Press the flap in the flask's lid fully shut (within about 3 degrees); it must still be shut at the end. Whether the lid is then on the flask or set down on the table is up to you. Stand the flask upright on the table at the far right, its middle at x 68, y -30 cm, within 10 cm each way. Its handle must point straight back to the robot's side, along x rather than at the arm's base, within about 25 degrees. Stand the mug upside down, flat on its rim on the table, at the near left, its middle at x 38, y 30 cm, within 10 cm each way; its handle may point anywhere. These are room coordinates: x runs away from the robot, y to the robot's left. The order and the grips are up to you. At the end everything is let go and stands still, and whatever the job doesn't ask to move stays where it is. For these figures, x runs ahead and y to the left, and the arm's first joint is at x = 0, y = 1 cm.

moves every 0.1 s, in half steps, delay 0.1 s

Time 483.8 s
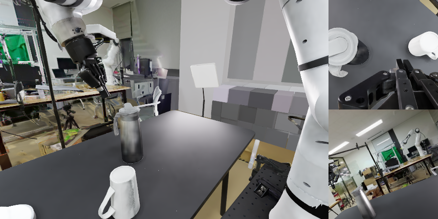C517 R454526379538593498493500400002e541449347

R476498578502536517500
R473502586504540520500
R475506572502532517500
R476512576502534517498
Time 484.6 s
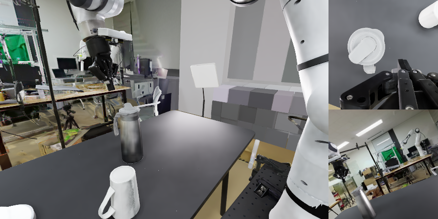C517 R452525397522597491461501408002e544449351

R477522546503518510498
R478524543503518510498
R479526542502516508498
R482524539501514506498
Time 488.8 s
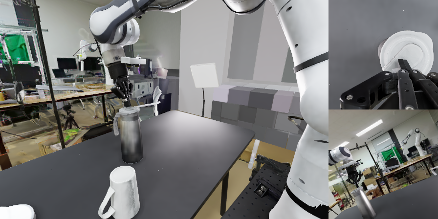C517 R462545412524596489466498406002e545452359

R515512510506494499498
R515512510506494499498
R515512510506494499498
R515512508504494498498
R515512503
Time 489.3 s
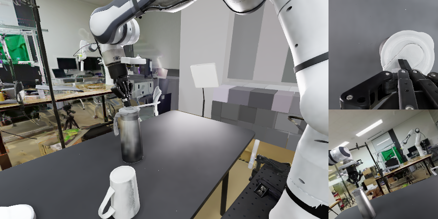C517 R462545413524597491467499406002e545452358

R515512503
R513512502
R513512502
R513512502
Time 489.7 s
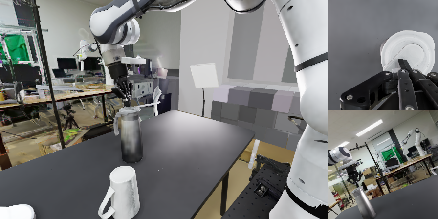C517 R463545413524597491468499405002e545452358

R513512502
R513512502
R513512502
R513512502
R513512502
R513512502
R507494501
R502474499
R480476501501500497540
R459476504501500497540
R435482505498500496540
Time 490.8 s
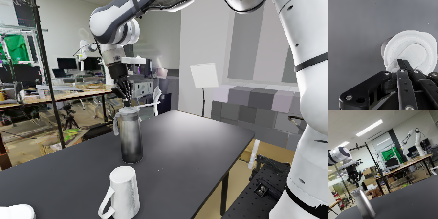C517 R462544414524597492468500405013e544453359

R415492506497500495540
R418512507497502495538
R425528508497504495529
R454544506498506496520
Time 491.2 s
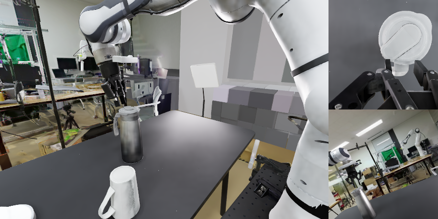C517 R452546414525597492471500404049e538459361

R475548504498508496511
R492544502500508496500
R493522504502508499500
R494516501503506501500
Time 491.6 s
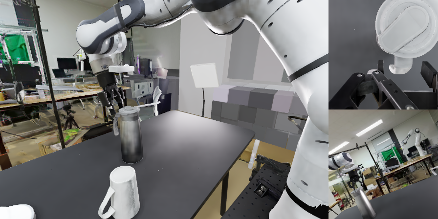C517 R451555414527596490471499404060e535464363

R495514498503506501500
R498514496504506498500
R500514496504506498500
R500514496502506499500
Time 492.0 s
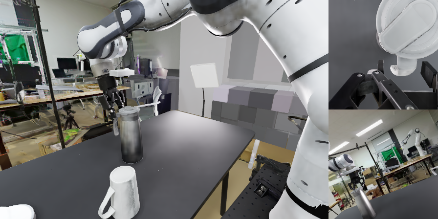C517 R451557414526596491471499404060e534465364

R500512496503506501500
R501512497503506501500
R501510497502506499500
R501504497502506499500
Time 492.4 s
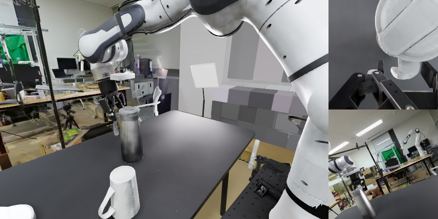C517 R451561414526596491471499404060e535465364

R499498498502506499500
R497494499503506501500
R497492499503506501500
R497492499503506501500
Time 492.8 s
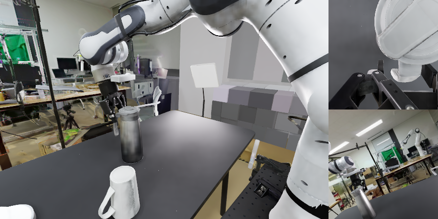C517 R451562414526596491471499404060e535465364

R497490499502506499500
R499490498
R499490498
R499490498
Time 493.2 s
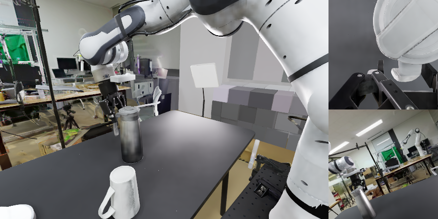C517 R451562414526596491469500405060e535465364

R499490498
R499492498
R501496497
R501498497
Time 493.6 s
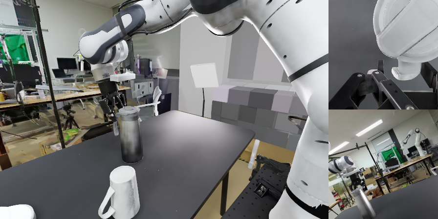C517 R451561414526596491468500405060e535465364

hold
hold
hold
hold
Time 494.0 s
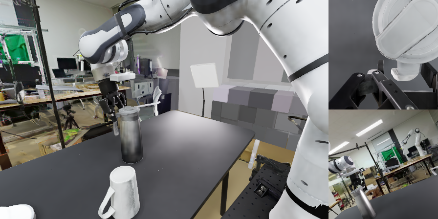C517 R451561414527596491468500405060e535465364

hold
hold
hold
R497502499500500500460
R497502499500500500460
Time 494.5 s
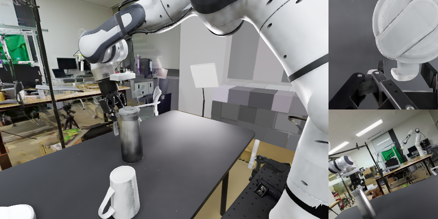C517 R451560414527596491468500405058e535465364

R497502499500500500460
R498502501500500500460
R498502501500500500462
R498502501500500500471
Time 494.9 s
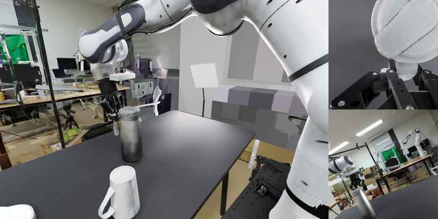C517 R451560413527596491468500405027e535465364

R499502503500500500474
R499502503500500500474
R498502501500500500474
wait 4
R500462500
R500422500
R500424500
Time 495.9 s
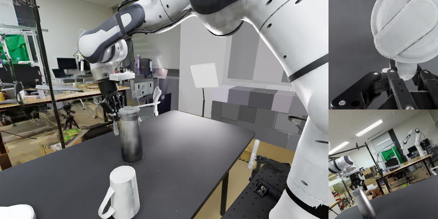C517 R451559414527596491468500405027e534465364

R502436499
R504456495
R507470492
R509474491
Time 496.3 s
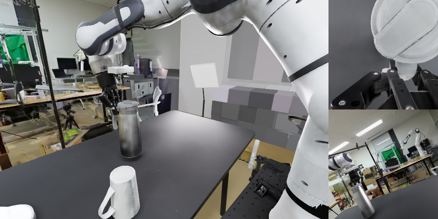C517 R450554415527596491468500405027e534465363

R509476491
R507476492
R506480495
R506488495
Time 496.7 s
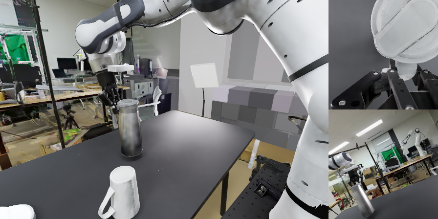C517 R451551414527596492468501405027e535464363

R504496495
R504504495
R505508497
R504506500
